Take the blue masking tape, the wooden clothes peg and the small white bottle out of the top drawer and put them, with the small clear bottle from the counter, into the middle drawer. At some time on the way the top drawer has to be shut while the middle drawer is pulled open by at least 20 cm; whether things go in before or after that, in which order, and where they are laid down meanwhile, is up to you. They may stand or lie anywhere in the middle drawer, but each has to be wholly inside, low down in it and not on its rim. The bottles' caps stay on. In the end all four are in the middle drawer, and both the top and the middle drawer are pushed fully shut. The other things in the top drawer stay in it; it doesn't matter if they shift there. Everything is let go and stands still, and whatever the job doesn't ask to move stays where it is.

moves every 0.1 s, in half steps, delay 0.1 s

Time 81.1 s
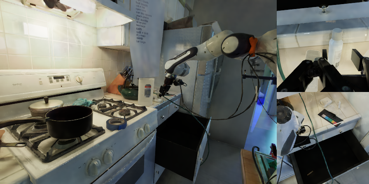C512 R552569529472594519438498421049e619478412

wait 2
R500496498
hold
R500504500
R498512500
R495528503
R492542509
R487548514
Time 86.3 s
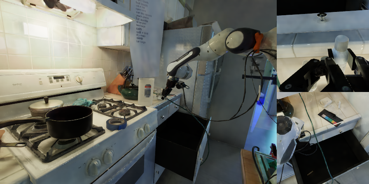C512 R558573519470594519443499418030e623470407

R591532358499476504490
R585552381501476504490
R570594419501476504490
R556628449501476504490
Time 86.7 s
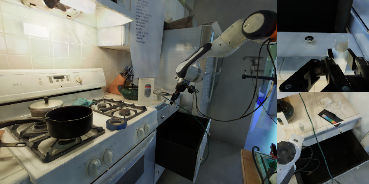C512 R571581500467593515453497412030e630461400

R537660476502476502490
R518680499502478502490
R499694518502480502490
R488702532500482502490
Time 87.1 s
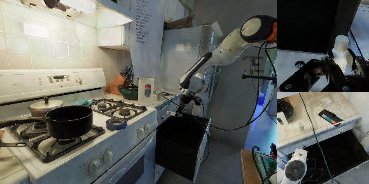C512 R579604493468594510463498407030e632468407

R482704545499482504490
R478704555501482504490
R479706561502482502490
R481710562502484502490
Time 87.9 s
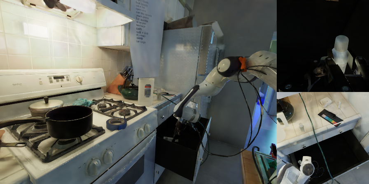C512 R578659496468595503478495403030e629510428

R493682548508490501490
R492668543506490501490
R493646537506490499490
R494630533504492499490
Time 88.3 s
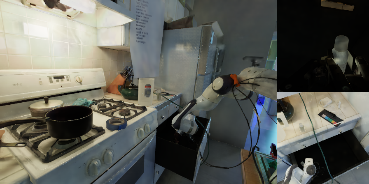C512 R577681499468595503481497402030e628533429

R495608530504492499490
R497592526502494500490
R500572520
R503556517
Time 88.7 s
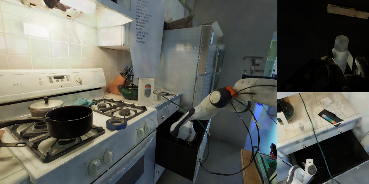C512 R576693501468595504482498402030e627547426

R504542513
R502530511
R503524507
R503520505
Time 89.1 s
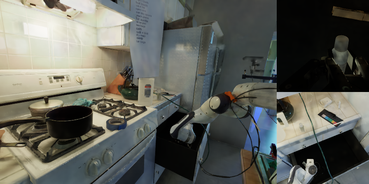C512 R576696502467594505482499402030e626553424

R504520501
R506520499
R506516503
R504508511
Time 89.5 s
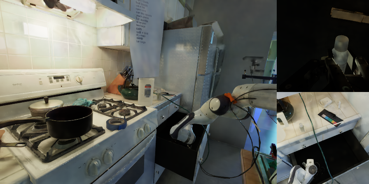C512 R577699501468595502484497401030e626555423

R501498514504498499518
R499492516504500501518
R498490510502500500518
R499492504500500500512
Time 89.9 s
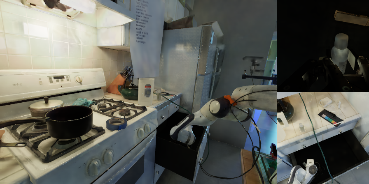C512 R577699503468595504484499401046e626557422

R500496498
R501498494
R501498494
R501498494
R501498494
R501498494
R501498496
R501498496
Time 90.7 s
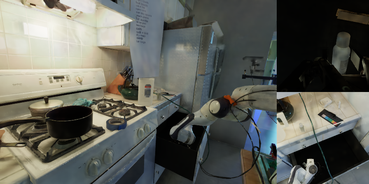C512 R577699503468595504484499401048e626557422

R502496498
R502496500
R502496500
R502496502
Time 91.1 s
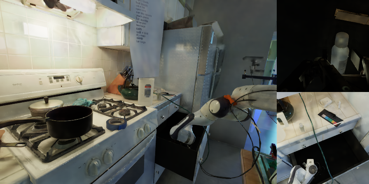C512 R577698502468595503485498401048e626557422

hold
hold
hold
hold
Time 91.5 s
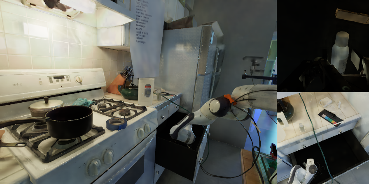C512 R577698502469595503485498401048e626555423

hold
R504490501
R506478499
R509442497
R509408496
R499364486499500496494
R488330475497500495494
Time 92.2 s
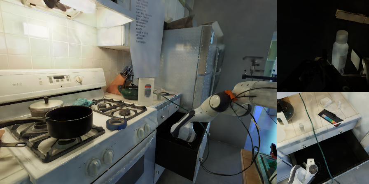C512 R579690504469595504484499401047e626544426

R476306463495500493495
R474296453496502489500
R476296443496502487500
R477298437497504485500
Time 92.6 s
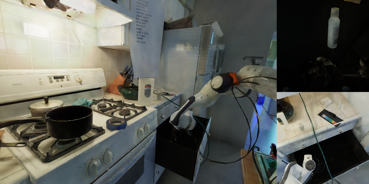C512 R574667503471596503486499401042e625522428

R474304432496504487500
R472306430496504487500
R467310425496504489500
R463310422496504489500
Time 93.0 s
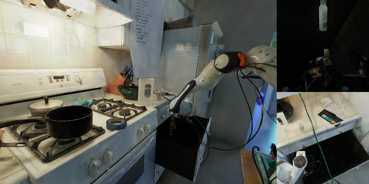C512 R569636495477597502486499401042e621492420

R454314416498504489500
R449318413498502489500
R439326408498502487500
R432334402500500488500
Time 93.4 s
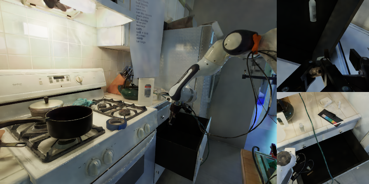C512 R563611484482598501485498401042e618472406

R421344396500500488500
R412354393500500488500
R402368389500500488500
R394378387502502488500
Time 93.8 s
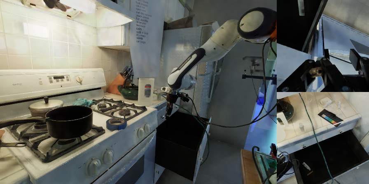C512 R551590467488599499486498401042e618460391

R384392388502502490500
R378402386502500490500
R370410389502500490500
R361414391504500491500
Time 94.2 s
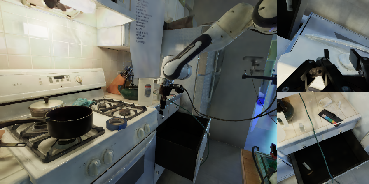C512 R537576449494600499486498401042e617454380

R350418396504500491500
R344420398502500490500
R337424401501500492500
R330430404501500492500
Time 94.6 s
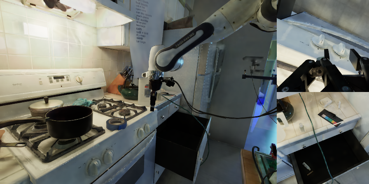C512 R519565430499600499486499401042e614454374

R324444407501502492500
R316458406502502490500
R315484410500502490500
R314504414499500492500
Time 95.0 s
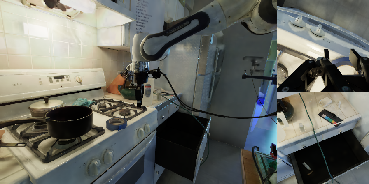C512 R500556414504600499486500401042e604459372

R332534429499500492500
R350556442499502494500
R377566459
R399568472
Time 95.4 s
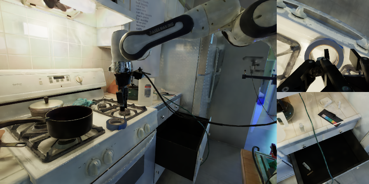C512 R484560404508600498487500401042e592468373

R426552484
R445536492
R458516494
R464504496
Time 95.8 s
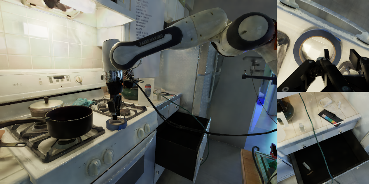C512 R477570402509600498486499401042e585477374

R467498494
R469496492
R469498492
R471500491
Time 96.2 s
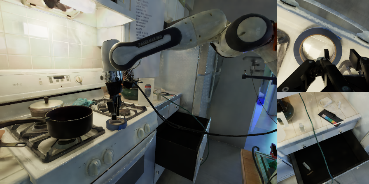C512 R477569402509600498486499401042e584478374

R471500493
R474496495
R480492500
R489488504
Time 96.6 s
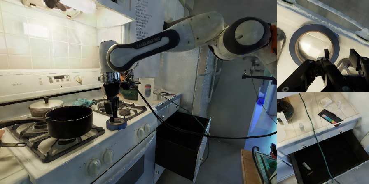C512 R474571401509600498486500401042e582480374

R495490505
R502494502
R504498501
R504500501
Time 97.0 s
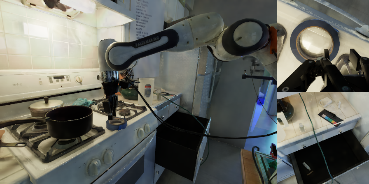C512 R472569401508600499486500401042e582481374

R504502501
R504502501
R504502501
R504500501
R504502499
R504500499
R504500499
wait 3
R502506498
R505514497
R507530497500498500500
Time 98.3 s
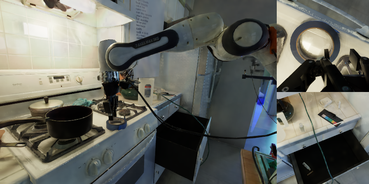C512 R473570401509600498486500401042e582481374

R507544497
R502548498
R500550500
R497544504
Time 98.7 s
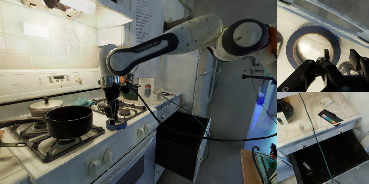C512 R475576400510599498486499401042e582481374

R493538505
R491530504
R489522506
R489516506
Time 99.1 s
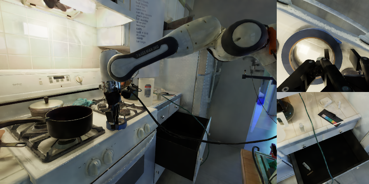C512 R476581400510599498486499401042e582482374

R489510506
R487508506
R487508506
R487508506
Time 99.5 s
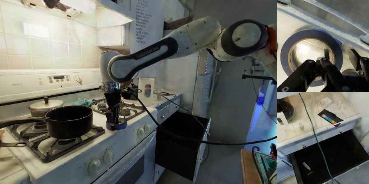C512 R476581400510599498486499401042e582482374

R489508504
R493506505
R495504503
R497500504502500500460
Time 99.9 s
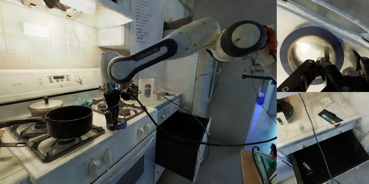C512 R475582400509600498487499401042e582482374

R498498502502500500460
R500498502500500500460
R500498500500500498471
R500498500500500498481
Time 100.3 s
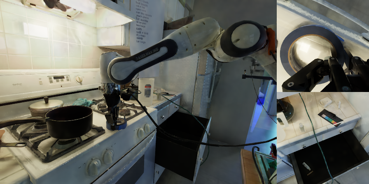C512 R475582401508600499487500401018e581482375

R500498500500500498483
R500498500500500498483
R500498500500500498483
hold
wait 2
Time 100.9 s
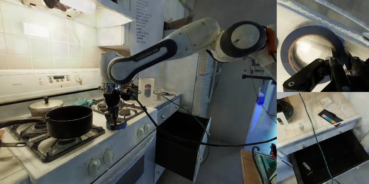C512 R475582401509600499487500401018e581483374

hold
hold
hold
hold
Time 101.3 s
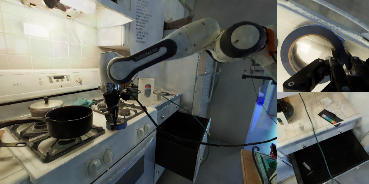C512 R475582401509600499487500401017e581483374

hold
R500488500
R500476500
R513456506500506500490
R528440511502510500490
R573438523504522499490
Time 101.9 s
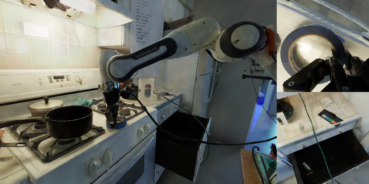C512 R475579402509600499485501401017e582481374

R614440533505532497490
R661456543505540495490
R690470551507546497490
R704490553506550499490
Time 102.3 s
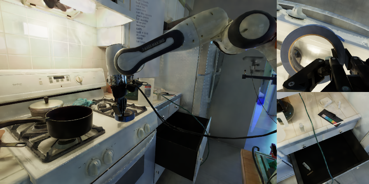C512 R489572411513599502470506405017e590472374

R708506552506552501490
R704526551506552503490
R694542551505550505490
R678560559505548507490
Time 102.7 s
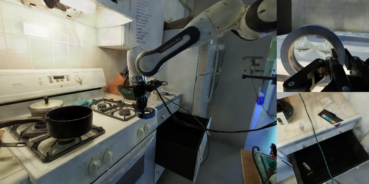C512 R516575424517599504448512415017e602460374

R663572566503548507490
R643584577503546507490
R625592586501546508490
R608600591501544508490
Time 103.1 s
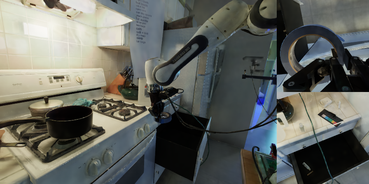C512 R539586438518598502431514429017e608458378

R594608596499544508490
R585616601499544508490
R578620606499542506490
R576622609499542506490
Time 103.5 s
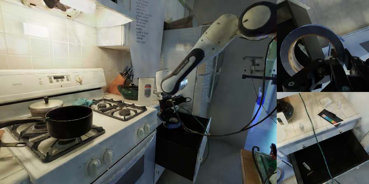C512 R555602454517598498418514445017e607464387

R571622614501542506490
R568626616501544506490
R568628616501544506490
R564634615501544506490
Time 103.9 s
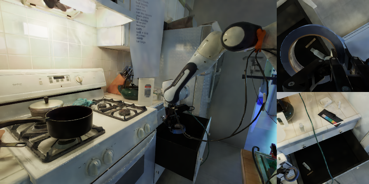C512 R569619470517598495408514462017e604475399

R562638615501544506490
R557644614503546507490
R552650615503546507490
R549658609503546507490
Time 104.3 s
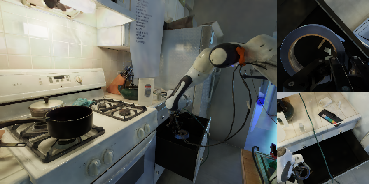C512 R581638486515598491403514482017e605493412

R548664604505544507490
R553668591504542511490
R559670580506538513490
R559662566507534516490
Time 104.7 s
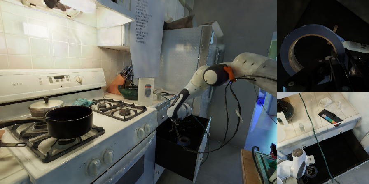C512 R591660498512599490401513500017e609515421

R559654557509530518490
R549638545509526518490
R542624540509522520490
R530608534509518518490
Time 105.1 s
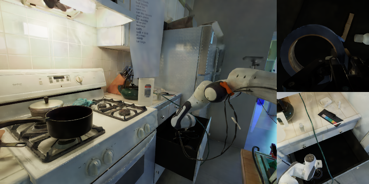C512 R602681503508599491401509511017e616535425

R523596531509516518490
R510580524507512516490
R502570521508510514490
R495552517506506511490
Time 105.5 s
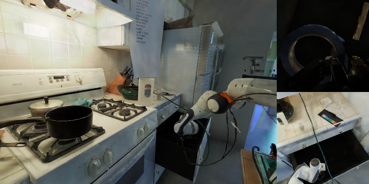C512 R606693506504600493401505516017e622548424

R492538513504506509490
R492524511503506509490
R497512508501508508490
R501506506499508508490
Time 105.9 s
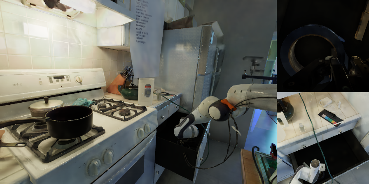C512 R604697507503600496401503515017e624556422

R504502503499508508490
R504502501499508508490
R502504498499508506490
R503504496499506506490
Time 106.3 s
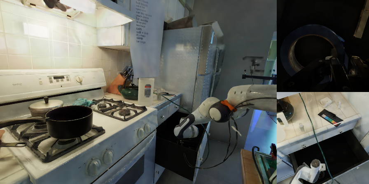C512 R605697508501600496401502516017e624557421

hold
R498502498500502502525
R498500500500500502525
R498498500500498500525
